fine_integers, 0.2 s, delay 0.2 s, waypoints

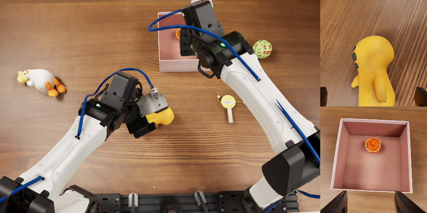R 448 -77 243, 65 4 -76, 5 -100 -1, 47. L 263 56 123, 22 -49 -84, -93 -36 -3, 83. Camera 39 30 893, 30 -1 -95, -3 -100 0
44789,-7667,24296,-29207,-682,-10748,4685,26272,5631,12324,22740,-15722,6837,8295

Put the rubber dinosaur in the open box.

44838,-7578,24366,-29124,-696,-10789,4604,26260,5131,7324,23208,-15465,6288,8192
